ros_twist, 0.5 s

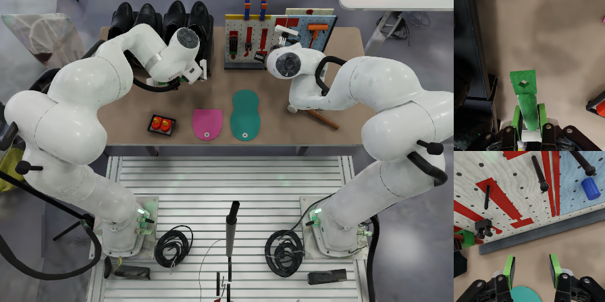R 544 -155 153, 65 4 -76, -20 -95 -22, 44. L 483 236 108, 21 33 -92, -95 -15 -27, 20. Camera -262 12 1175, 39 0 -92, 0 -100 0

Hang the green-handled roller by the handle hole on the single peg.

right_twist: {linear: {x: -0.017, y: -0.100, z: -0.019}, angular: {x: 0.18, y: 0.25, z: -0.09}}
right_gripper: {position: 0.044}
left_twist: {linear: {x: -0.013, y: -0.069, z: 0.038}, angular: {x: -0.13, y: -0.20, z: 0.18}}
left_gripper: {position: 0.000}
